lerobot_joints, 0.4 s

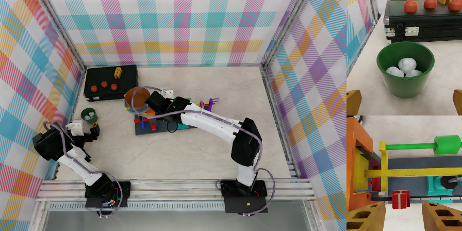R joints 57 108 97 -52 24 45, 307 41 181, 57 12 -81, 13 -99 -6, 36. L joints 45 110 14 76 44 14, 313 458 49, 97 -1 -25, -1 -100 0, 90. Camera -163 1 960, 50 1 -87, -1 -100 -1
{"right_j1.pos": 57.0, "right_j2.pos": 107.5, "right_j3.pos": 96.9, "right_j4.pos": -51.9, "right_j5.pos": 24.3, "right_j6.pos": 44.5, "right_grip.pos": 38, "left_j1.pos": 45.5, "left_j2.pos": 109.7, "left_j3.pos": 13.9, "left_j4.pos": 76.3, "left_j5.pos": 44.2, "left_j6.pos": 13.6, "left_grip.pos": 97}

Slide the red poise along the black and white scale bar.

{"right_j1.pos": 56.6, "right_j2.pos": 109.4, "right_j3.pos": 97.2, "right_j4.pos": -51.4, "right_j5.pos": 24.5, "right_j6.pos": 43.9, "right_grip.pos": 38, "left_j1.pos": 45.5, "left_j2.pos": 109.7, "left_j3.pos": 13.9, "left_j4.pos": 76.3, "left_j5.pos": 44.2, "left_j6.pos": 13.6, "left_grip.pos": 97}
